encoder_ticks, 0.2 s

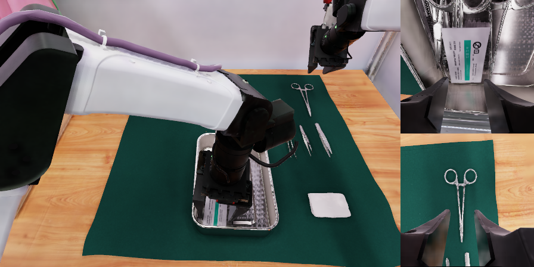R joints 0 127 105 -23 4 4, 575 -314 108, 70 -7 -71, -10 -99 0, 35. L joints -61 125 94 -61 -8 -55, 184 -30 30, 10 10 -99, -9 -99 -11, 50. Camera -69 -10 494, 71 2 -70, 2 -100 -1
2049,3488,3244,1783,2096,2094,35,1357,3467,3117,1354,1952,1421,50

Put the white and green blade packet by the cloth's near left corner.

2049,3488,3244,1783,2096,2094,34,1358,3477,3108,1370,1949,1422,51
